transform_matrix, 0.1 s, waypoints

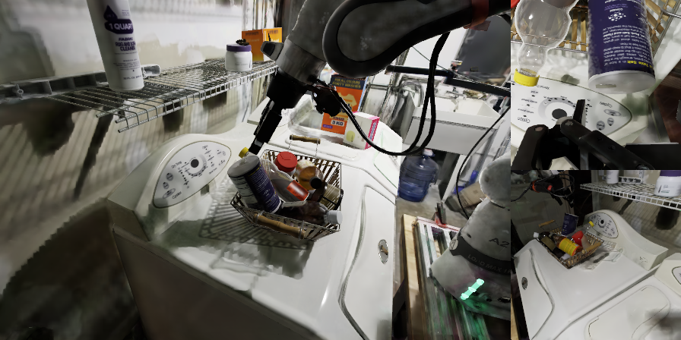R 553 162 230, 37 13 -92, -32 95 0, 88. Camera 345 629 467, 34 -79 -51, -90 -43 6
matrix: -0.870 -0.324 0.373 0.553 -0.298 0.946 0.126 0.162 -0.394 -0.001 -0.919 0.230; gripper: 0.088

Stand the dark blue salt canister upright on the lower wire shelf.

matrix: -0.864 -0.336 0.375 0.546 -0.308 0.942 0.133 0.165 -0.397 -0.001 -0.918 0.217; gripper: 0.089
